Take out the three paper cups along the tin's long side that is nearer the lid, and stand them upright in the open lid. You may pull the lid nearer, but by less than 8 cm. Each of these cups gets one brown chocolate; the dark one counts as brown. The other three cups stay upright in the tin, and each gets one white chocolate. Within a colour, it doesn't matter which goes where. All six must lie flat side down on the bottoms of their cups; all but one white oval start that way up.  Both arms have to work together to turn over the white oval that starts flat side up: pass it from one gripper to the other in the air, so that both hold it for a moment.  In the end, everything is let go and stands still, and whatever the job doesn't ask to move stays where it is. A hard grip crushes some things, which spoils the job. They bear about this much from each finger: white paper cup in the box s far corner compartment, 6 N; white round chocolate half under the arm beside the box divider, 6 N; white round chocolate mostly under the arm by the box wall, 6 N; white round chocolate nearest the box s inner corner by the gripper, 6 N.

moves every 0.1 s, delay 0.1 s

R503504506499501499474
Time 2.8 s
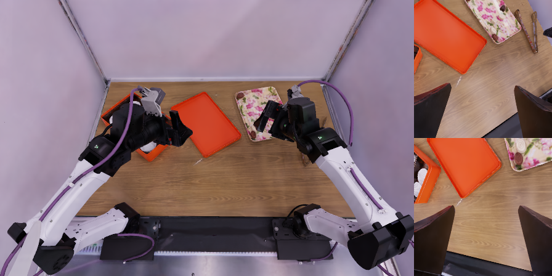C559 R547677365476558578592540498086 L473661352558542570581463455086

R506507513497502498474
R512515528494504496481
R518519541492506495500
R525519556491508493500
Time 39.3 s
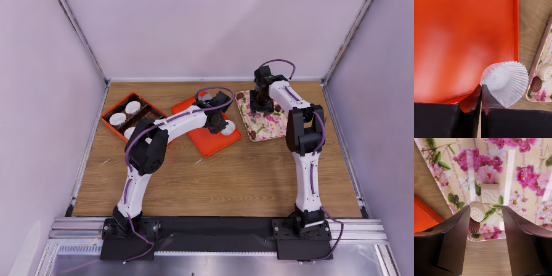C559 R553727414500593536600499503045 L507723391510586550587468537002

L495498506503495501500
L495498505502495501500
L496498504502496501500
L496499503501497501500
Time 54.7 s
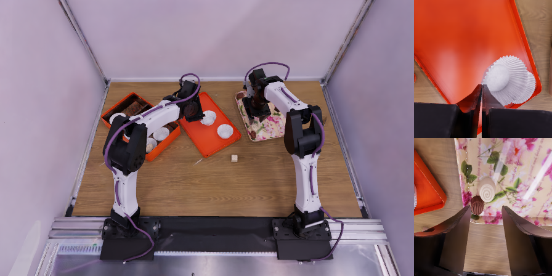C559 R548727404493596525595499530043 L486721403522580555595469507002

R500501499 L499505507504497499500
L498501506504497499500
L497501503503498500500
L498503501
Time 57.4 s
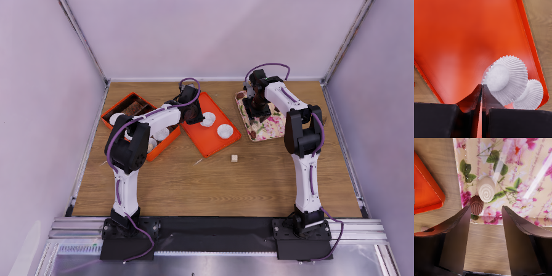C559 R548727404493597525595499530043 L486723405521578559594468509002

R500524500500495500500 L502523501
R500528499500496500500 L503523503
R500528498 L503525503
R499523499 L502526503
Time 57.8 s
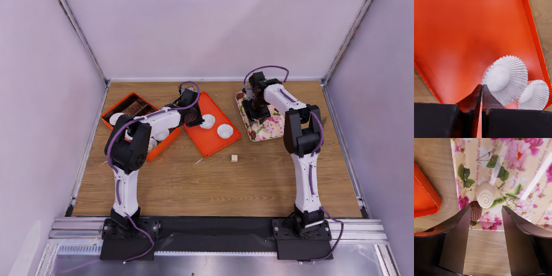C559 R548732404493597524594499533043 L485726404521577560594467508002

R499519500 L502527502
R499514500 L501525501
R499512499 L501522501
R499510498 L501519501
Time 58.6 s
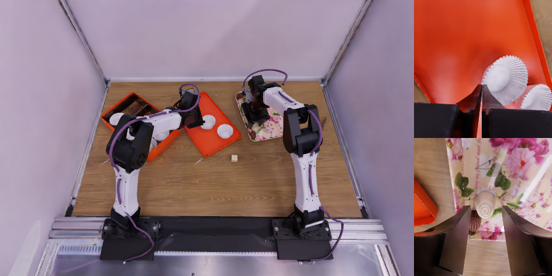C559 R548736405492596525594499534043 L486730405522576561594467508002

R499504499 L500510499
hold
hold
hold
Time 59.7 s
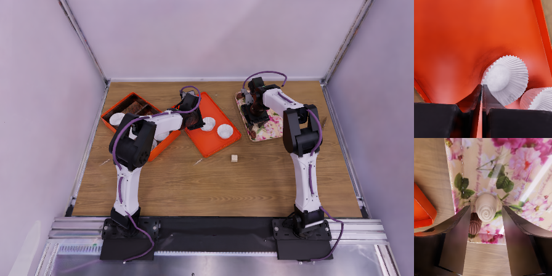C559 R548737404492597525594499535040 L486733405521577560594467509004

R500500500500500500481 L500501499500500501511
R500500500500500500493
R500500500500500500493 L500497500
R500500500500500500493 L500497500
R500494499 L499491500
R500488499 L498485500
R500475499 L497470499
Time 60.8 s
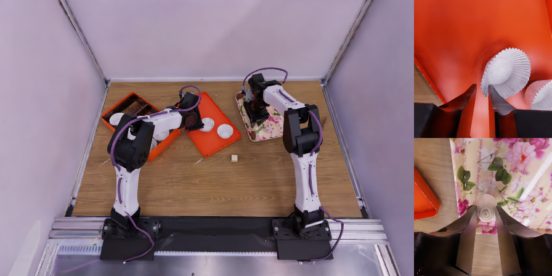C559 R548731405492597523594499535026 L484730402519581555595470510017

R469433463501511500490 L431444493500506498500
R453451444500514501490 L416471484496508500500
R443466437501516500490 L412492475493511501500
R444483433500519500490 L420503470492513501500
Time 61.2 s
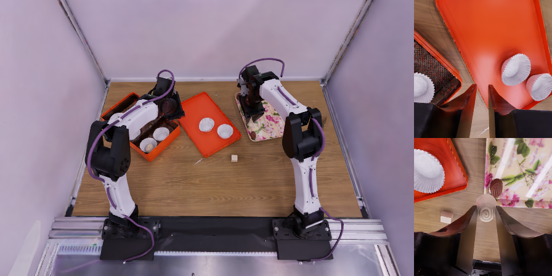C559 R537717396492597524596501530026 L462713403521580556594467511017

R447492438501522499490 L428503470493515500500
R449494443502523499490 L444503475496515500500
R448491448504524500490 L456504480498514499500
R446488450506524501490 L476508484500513499500
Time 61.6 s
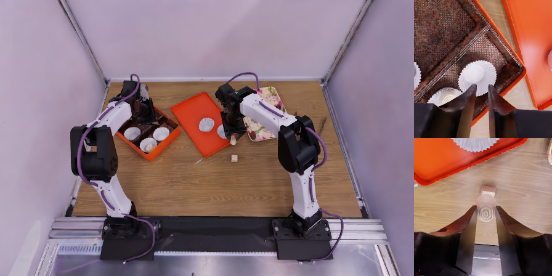C559 R518718375496598520598500518026 L437717397523585548595469510017

R447488449506525501490 L490510488500511499500
R453495451505524500490 L501506493501509499500
R459501454504523500490 L504500498502507499500
R474513469503521499490 L503497500503505498500
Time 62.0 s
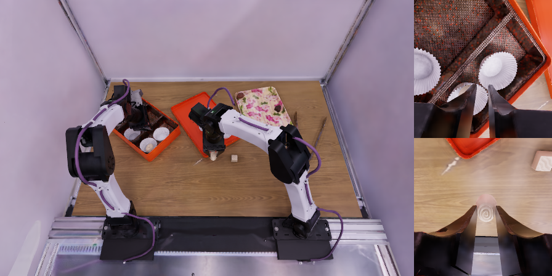C559 R499718357498597523600501504026 L431721393525586544595469505017

R485525482503519498490 L503497501503504498500
R497530495503515497490 L503497501503503498500
R503530502503511497490 L503496501503503499500
R503517506504507498490 L502496502503503499500
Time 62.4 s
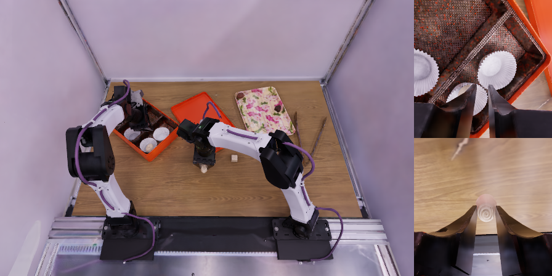C559 R493726349502598522600500490026 L432721393527586544595468503017

R501506507505505499490 L501495501
R501500507505504499490 L501496501
R503500506504503498490 L501496500
R505500506503503498490 L500496500
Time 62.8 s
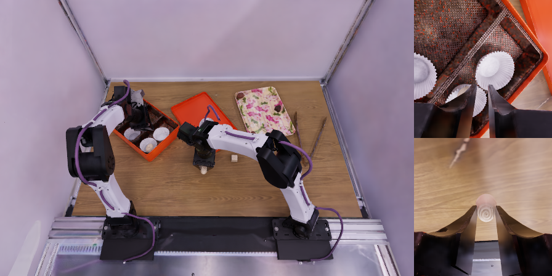C559 R492727349501597523599502488026 L433721393529585544595468500017

R505500505503503498490 L499496500
R505500504503502498490 L499497500
R503500502
R503500501
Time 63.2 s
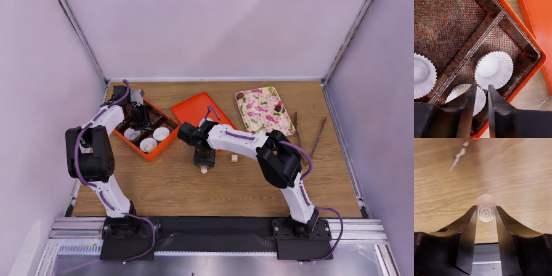C559 R493728350503597525599501487026 L433720394529584545595468500017

hold
hold
hold
R499498500
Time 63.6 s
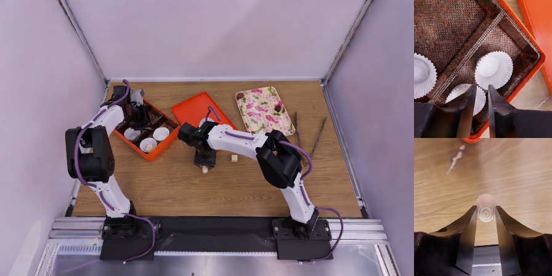C559 R493728351504597526599500486026 L433720394529584545595468500017

R499498500
R499498500
R499498500
R499498500
R499498500
R499498500
R499498500
R499498500
R499498500
R499498499
R499498500
R499498500500500501504
R499505500500500501490 L500501501503501500500
R499511501500500501493 L500502502507503499500
R499518501500500500493 L500503504513506499500
R501525501499500500493 L500500508520508498500
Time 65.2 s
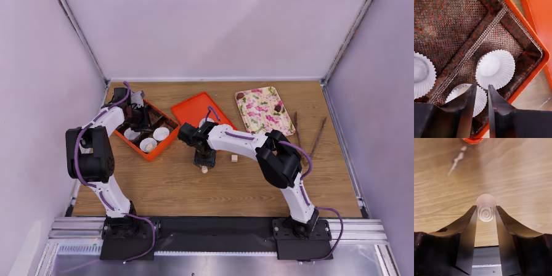C559 R493729351503596526599500486026 L433723392529584545595468499017

R500527500 L501497514524510498500
R501529500 L503495518525510498500
R500527499 L503501521520508499500
R500526499 L504508520515506499500
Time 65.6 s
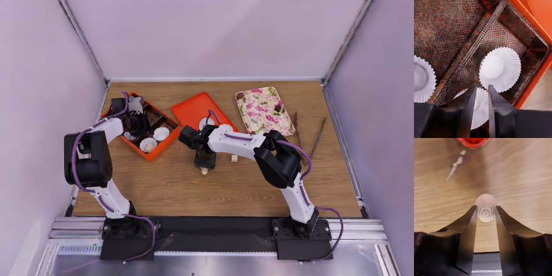C559 R493733351502596527599502486026 L432726391534577555594467489017

R501521499 L504512517511504499500
R502518498 L505518513507503499500
R503515498498500498490 L505520508504503500500
R503515497498500498490 L505517506503502500500
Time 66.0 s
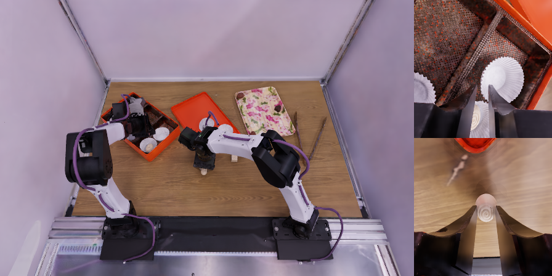C559 R492735352501596528599503486026 L433730394536571560593467484017

R504515497497500497490 L505510506503502500500
R504514497497500497490 L504506506503502500500
R504513497497500497490 L503505505
R503508498498500498504 L503505504
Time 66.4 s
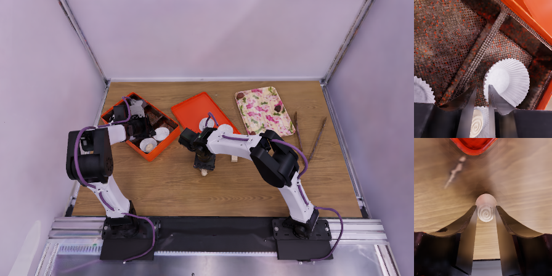C559 R493737351503596527599501486026 L433732395535570562593468483017

R501502499 L503506503
R500500499500500500490 L503506502
L503506501
L503502501
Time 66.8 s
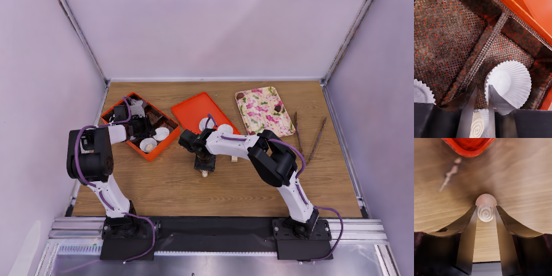C559 R493739351504597526599500486026 L433733396536570562593468483017

L503499501
L502499501
hold
hold
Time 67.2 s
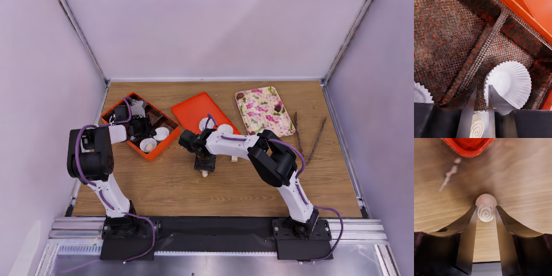C559 R493739351504597525599500486026 L433733396536570562593468482017

hold
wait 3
R501500500500500500519 L500500500499500499488
R501500500500500500519 L500501500499500499488
R500500500500500500516 L500501500499500500493
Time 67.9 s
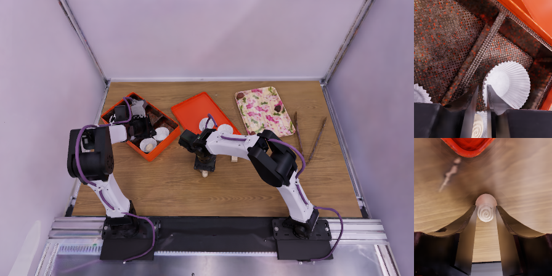C559 R493739351504597525599500486035 L434733396537569562593468481008

R498498501
R498497502
R498498502
R498491502 L499494500
R498485501 L499489500
R498472501 L499476500
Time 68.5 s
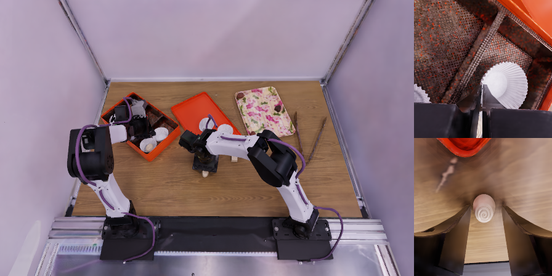C559 R494739350505597525599499486043 L434733396537569562593467481003

R498459501 L499463500
R499440503 L499444501
R502426504502502501500 L499427503504500500500
R520425516505504500509 L508417501504500500500
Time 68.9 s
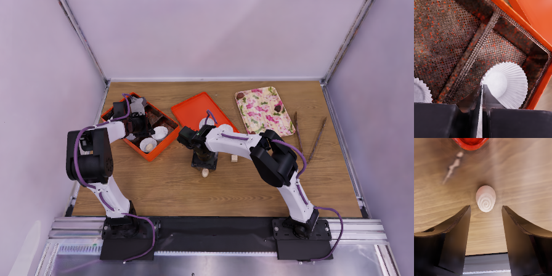C559 R492729351504597525599499486043 L434724396537571560593467482003

R539432529506507498509 L517416495
R561456543507509495506 L542443487500501500500
R572474556508511493500 L561470482
R573487560509509493500 L572495479496498500500
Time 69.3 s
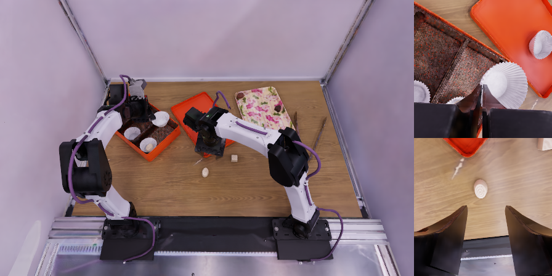C559 R501715360505596529598501479052 L442705397540568562592468475003

R572495558509508493500 L573507481496496500500
R568496559511506494500 L567511484498493500500
R565494562512506495500 L565510490500491499500
R565491564513506495500 L559516496502491499500
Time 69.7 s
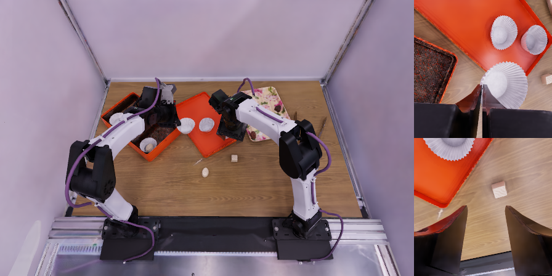C559 R522716377514594532595497468052 L469706389544571556590468470003

R565490565514506495500 L552525501502490499500
R565492565513506494500 L532532506502490499500
R564494567513506494500 L516536509503490498500
R563495569512506494500 L502529510504491498500
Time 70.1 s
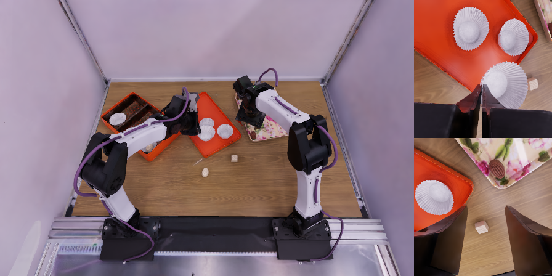C559 R542715393520590538591497459052 L487715385543572554590468470003

R563497571512506493500 L498520511505492498500
R564496570512507493500 L497506512505493497500
R564495569512507493500 L498498512505494497500
R561499565512507494500 L497496510504494497500
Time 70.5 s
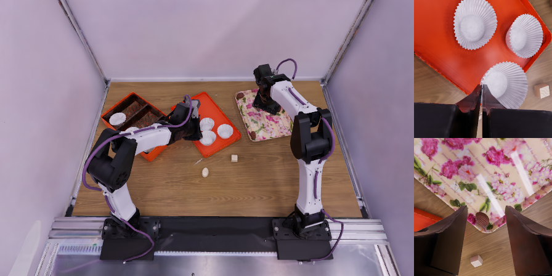C559 R563716414528586544587498450052 L487723386542572556591468473003

R558503561512507494500 L496498508503495498500
R545515547510506494500 L495499506503495499500
R533523537509505494500 L495500505502495499500
R519522525507503495500 L495500504502495500500
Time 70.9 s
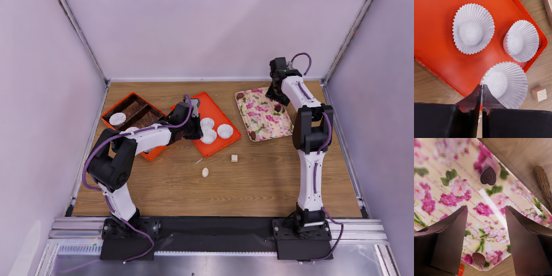C559 R578721427533582547583498444052 L487723387542570557591468473003

R511519519506501496500 L496498504501496500500
R509513512505501497500 L498497503
R509509508503501497500 L499498502
R509506507503502497500 L500498500
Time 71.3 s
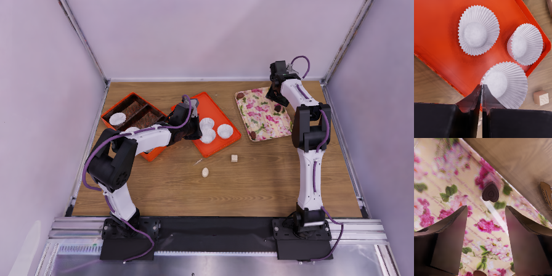C559 R578725430534580550583499445052 L487723387540570559592468476003

R509503506502502497500 L501498500
R509504505502502497500 L501498500
R509504504501502497500 L501498500
R508504504
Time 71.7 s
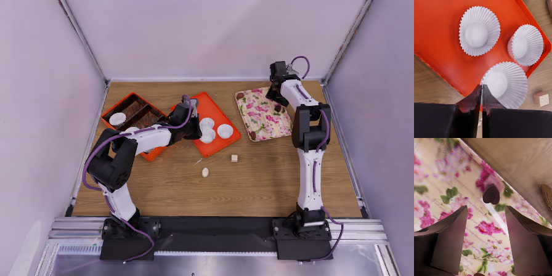C559 R579725431535579551583500444052 L486723387540570559592468476003

R507504502
R505502501 L500498500
R502498501
R500496501
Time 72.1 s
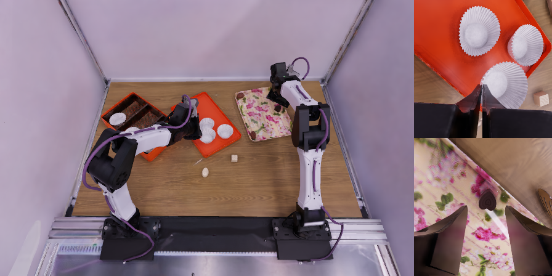C559 R581727432537578550582498443052 L486723387540570559592468476003

R499497501
R498497501
R498497501
R498497501
R498497501
R498497501
R499497501
R499497501
R499497501
R499497501
R499497500
R499498500
hold
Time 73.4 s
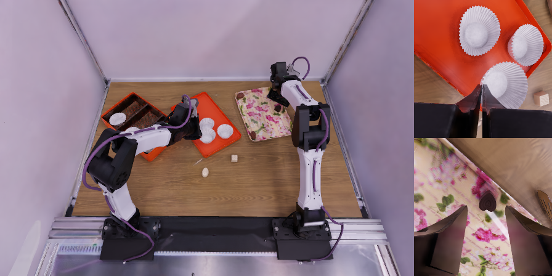C559 R581726432537578551582498443052 L486723387540570559592468477003

hold
L501504501
L502511501
L502519501
L502526501
L501532500
L500537499
L499534498
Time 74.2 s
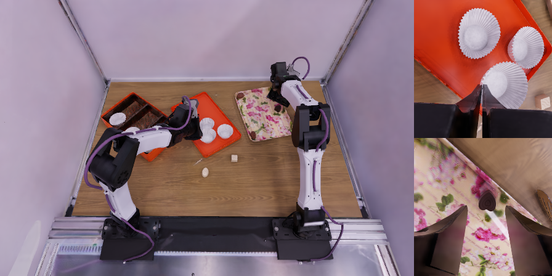C559 R581726432537578551582498443052 L487725388540569560592468476003

L500528499
L500522499
L500519499
L499518498
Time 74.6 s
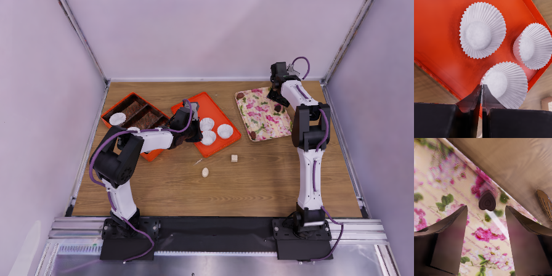C559 R581726432537578550582498443052 L487729388540569561591468476003

L498518497
L498517496
L498511497
L500503500500500500514
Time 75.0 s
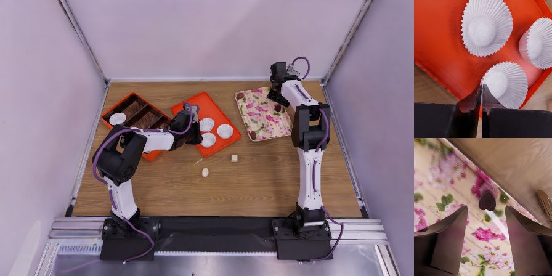C559 R581726432537578550582498443052 L487733388540570560592468476003

L500501500500500499514
L500501500500500500511
hold
hold
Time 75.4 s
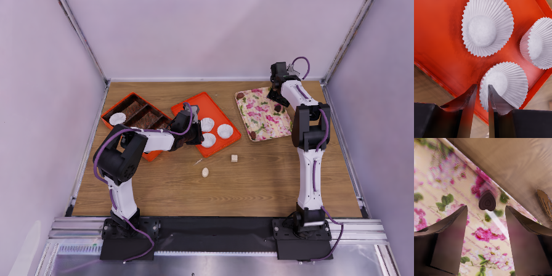C559 R581726432537578551582498443052 L487733388540570560592468476016

hold
L499494500
L499489500
L497476500
L496464500
L497445496500500501500
L500427495501500501500
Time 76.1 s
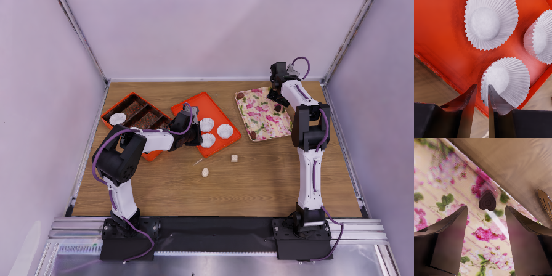C559 R581726432537578551582498443052 L486733386538572557592469477016

L505433473496500507533
L506450449489500514533
L509479424482499521524
L507499411478498525500
